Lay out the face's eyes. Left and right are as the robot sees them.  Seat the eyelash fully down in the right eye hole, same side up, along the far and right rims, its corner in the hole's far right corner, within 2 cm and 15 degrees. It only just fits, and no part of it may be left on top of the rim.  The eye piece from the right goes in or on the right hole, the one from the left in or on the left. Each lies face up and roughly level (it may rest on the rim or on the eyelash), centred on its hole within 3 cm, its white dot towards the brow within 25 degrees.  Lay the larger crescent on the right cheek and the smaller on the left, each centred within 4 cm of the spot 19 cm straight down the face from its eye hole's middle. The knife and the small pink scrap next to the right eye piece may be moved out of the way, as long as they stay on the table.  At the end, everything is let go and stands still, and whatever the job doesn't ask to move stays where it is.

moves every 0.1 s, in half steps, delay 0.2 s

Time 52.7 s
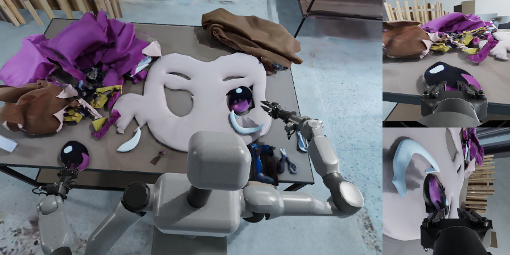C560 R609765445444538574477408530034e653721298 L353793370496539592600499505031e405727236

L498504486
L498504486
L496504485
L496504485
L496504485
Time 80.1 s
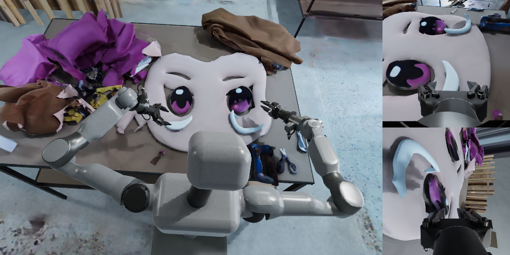C560 R609765445444538574477408530034e653721298 L482766419565574513519500402084e380710340

hold
hold
hold
hold
hold
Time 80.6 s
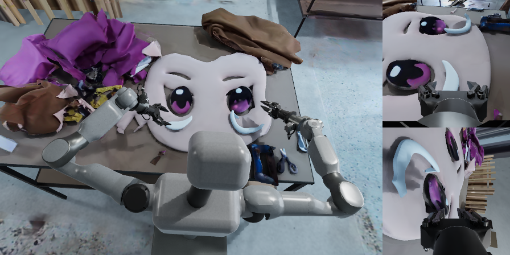C560 R609765445444538574477408530034e653721298 L482766419565575513519500402084e380710340

hold
hold
hold
hold
hold
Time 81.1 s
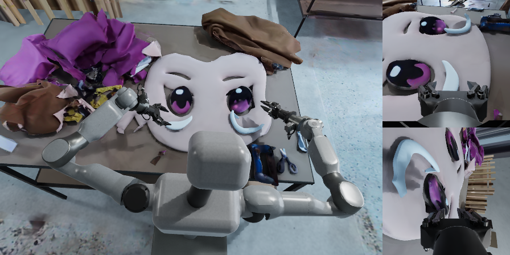C560 R609765445444538574477408530034e653721298 L482766419565575513519500402084e380710339

done
